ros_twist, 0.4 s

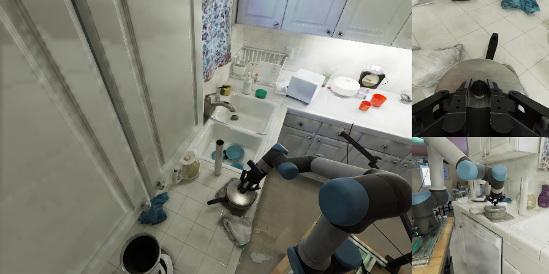R 474 65 114, 12 69 -71, 99 -17 1, 22. Camera 156 572 1096, 54 -44 -72, -63 -77 0

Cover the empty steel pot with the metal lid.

twist: {linear: {x: 0.000, y: 0.000, z: -0.002}, angular: {x: 0.00, y: 0.00, z: 0.00}}
gripper: {position: 0.056}
